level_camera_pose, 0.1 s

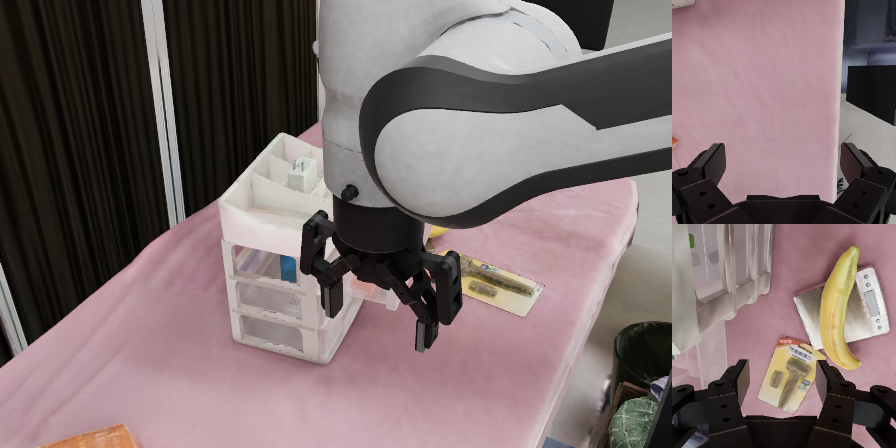R 76 553 1019, 16 94 -30, 25 26 93, 50. L 34 451 493, 1 100 1, 86 -1 -51, 85. Camera 760, -1 57 82, 100 1 0
R519638505516594470525526593050 L508613373501600501586499449085

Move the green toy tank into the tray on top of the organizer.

R520633493512596476531519593063
